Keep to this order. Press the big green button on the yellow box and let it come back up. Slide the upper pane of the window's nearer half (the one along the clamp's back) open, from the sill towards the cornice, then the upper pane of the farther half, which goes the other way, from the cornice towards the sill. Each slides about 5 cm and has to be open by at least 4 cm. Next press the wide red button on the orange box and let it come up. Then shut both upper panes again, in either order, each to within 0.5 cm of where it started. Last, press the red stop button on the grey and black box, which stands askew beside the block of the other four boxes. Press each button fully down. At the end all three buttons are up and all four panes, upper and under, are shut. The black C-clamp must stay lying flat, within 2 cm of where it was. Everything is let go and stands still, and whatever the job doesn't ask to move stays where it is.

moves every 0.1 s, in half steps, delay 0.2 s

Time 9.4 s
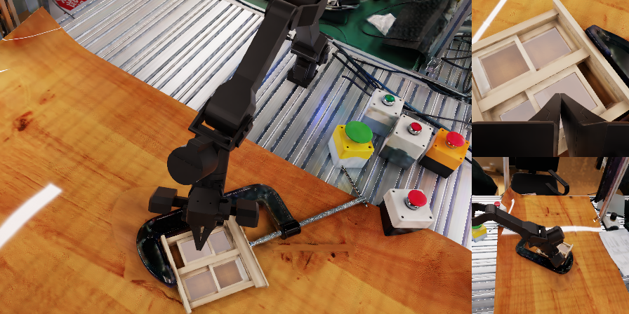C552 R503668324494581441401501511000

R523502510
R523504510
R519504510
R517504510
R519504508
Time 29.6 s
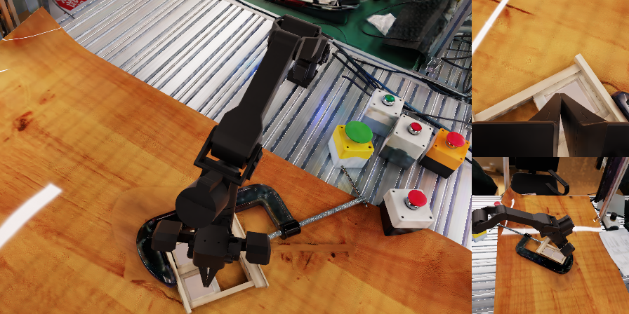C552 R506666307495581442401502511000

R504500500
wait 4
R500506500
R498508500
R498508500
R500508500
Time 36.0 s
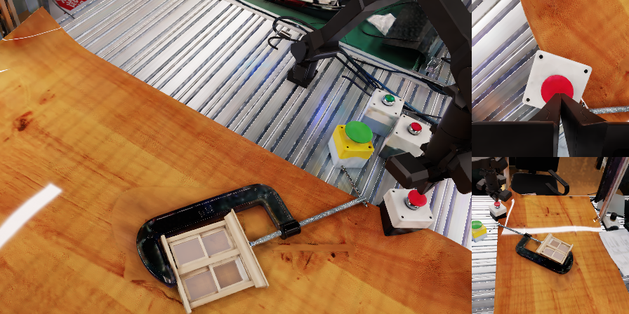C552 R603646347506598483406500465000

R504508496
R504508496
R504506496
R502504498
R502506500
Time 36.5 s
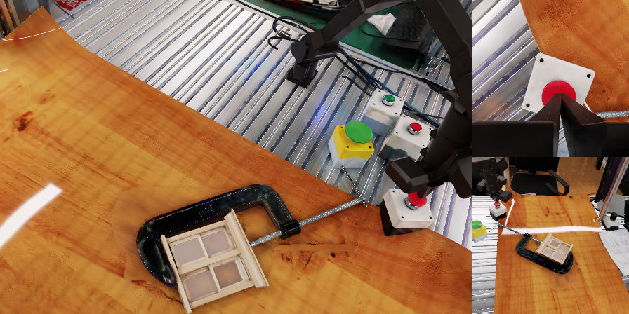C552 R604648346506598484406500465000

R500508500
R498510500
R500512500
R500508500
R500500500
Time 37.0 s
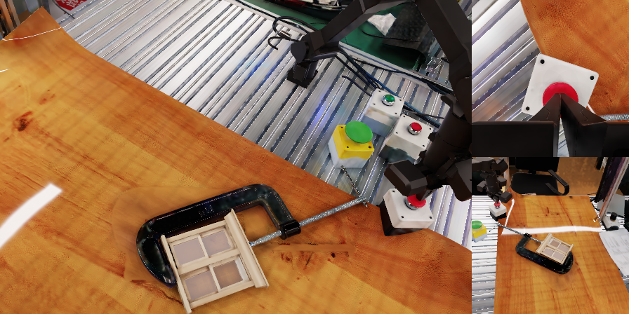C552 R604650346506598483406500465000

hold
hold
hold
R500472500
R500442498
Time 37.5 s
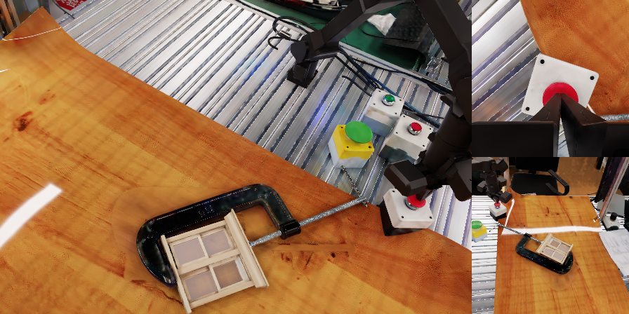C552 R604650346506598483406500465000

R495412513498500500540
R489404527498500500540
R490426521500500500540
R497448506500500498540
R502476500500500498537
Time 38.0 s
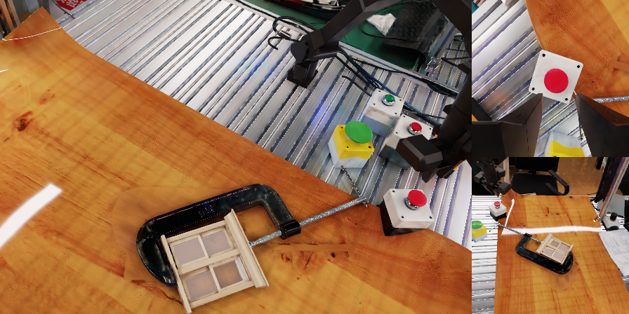C552 R603631349505598483406499465048

R500494500500500500525
hold
hold
hold
hold
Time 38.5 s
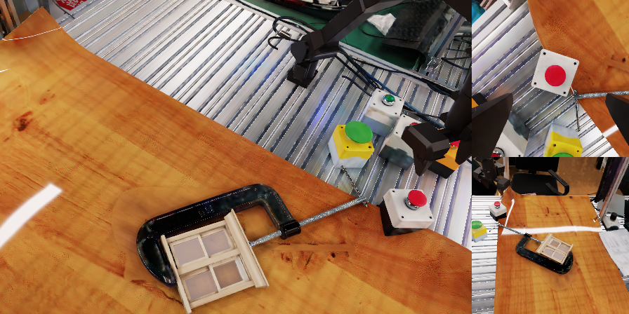C552 R603629349506598483406499465085

hold
hold
hold
hold
hold
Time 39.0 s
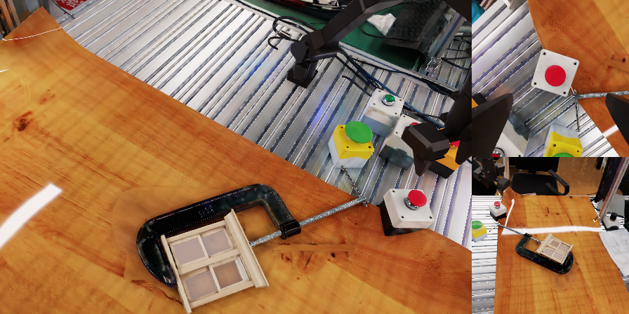C552 R603629349506598483406499465085

hold
hold
hold
hold
hold
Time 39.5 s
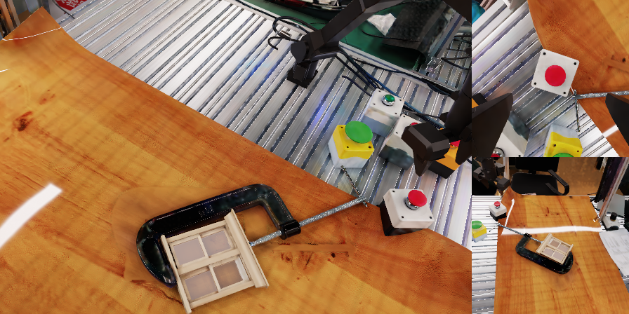C552 R603629349506598483406499465085

hold
hold
hold
hold
hold
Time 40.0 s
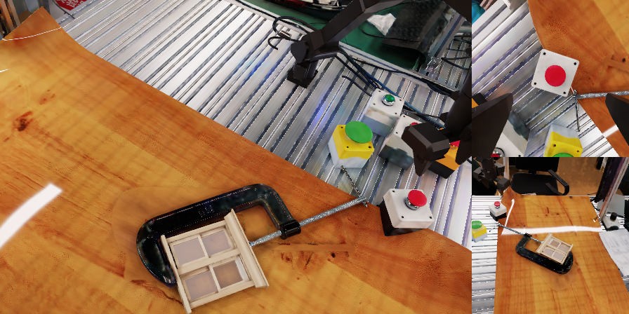C552 R603629349506598483406499465085

done
